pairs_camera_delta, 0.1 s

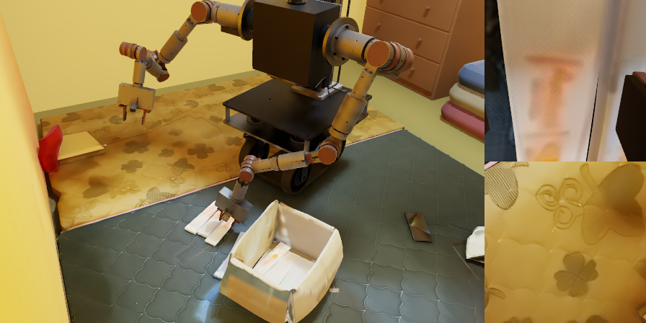R -467 -182 1773, -20 91 36, -98 -19 -7, 72. L -61 248 1718, -27 70 67, -82 -52 22, 52. Camera 1210, 0 -83 -56

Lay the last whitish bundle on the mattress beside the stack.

R: grip=-1 | L: position x=+1 y=-15 z=-13 rotation rx=-0.1 ry=+0.0 rz=+0.4 grip=-1
